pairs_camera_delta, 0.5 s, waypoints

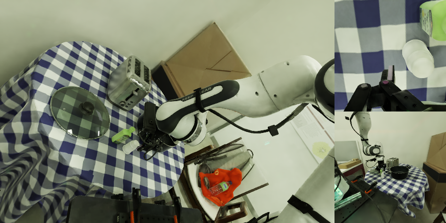R -122 131 809, -73 50 47, -4 -71 70, 72. Camera 612, 73 -51 -46

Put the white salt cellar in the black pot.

position x=-26 y=+13 z=+20 rotation rx=+0.7 ry=-0.8 rz=-0.3 grip=-1
